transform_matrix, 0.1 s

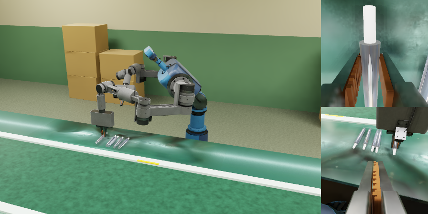R 527 110 159, 16 85 -50, 98 -19 -1, 0. L 633 277 24, 0 -1 -100, -93 37 0, 14. Base. Camera 418 1985 818, -7 -94 -34, -100 8 0
right matrix: 0.102 0.981 0.163 0.527 0.489 -0.192 0.851 0.110 0.866 -0.007 -0.500 0.159; gripper: 0.000
left matrix: -0.375 -0.927 -0.003 0.633 -0.927 0.375 -0.010 0.277 0.011 -0.001 -1.000 0.024; gripper: 0.014
base: 0.000 0.000 0.000

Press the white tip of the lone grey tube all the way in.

right matrix: 0.102 0.981 0.164 0.527 0.489 -0.193 0.851 0.110 0.866 -0.007 -0.499 0.158
left matrix: -0.375 -0.927 -0.003 0.633 -0.927 0.375 -0.010 0.277 0.011 -0.001 -1.000 0.018; gripper: 0.000
